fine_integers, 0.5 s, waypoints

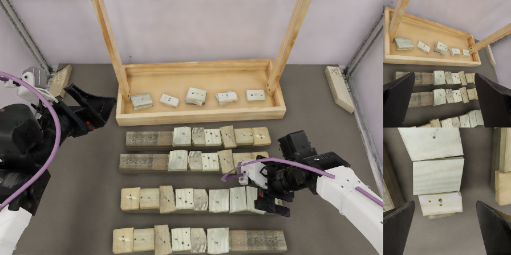R 235 -199 81, 8 43 -90, 99 -12 3, 87. L 355 225 336, 93 -30 -20, -13 -81 57, 88. Camera -20 6 875, 51 1 -86, 1 -100 -1
23527,-19853,8101,-21004,-18761,-5138,8681,35508,22544,33567,20464,3298,15114,8780

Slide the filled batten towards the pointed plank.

22590,-26362,9101,-19000,-19493,-5087,8258,35507,22542,33592,20458,3292,15121,8780
